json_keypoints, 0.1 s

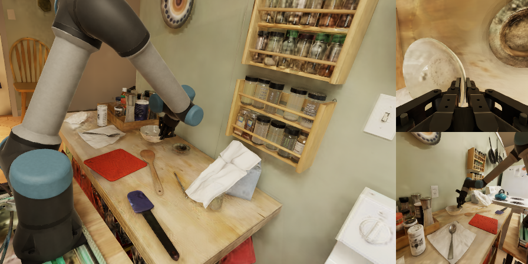R 546 275 69, 0 46 -89, 0 -89 -46, 7. Camera -90 -532 534, 69 62 -38, 71 -68 17
{"arm": {"points": [545.3, 220.0, 175.5, 545.6, 286.9, 75.0, 545.6, 262.9, 62.7]}}

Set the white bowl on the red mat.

{"arm": {"points": [532.9, 216.1, 203.0, 533.5, 279.9, 100.9, 533.5, 262.0, 91.7]}}
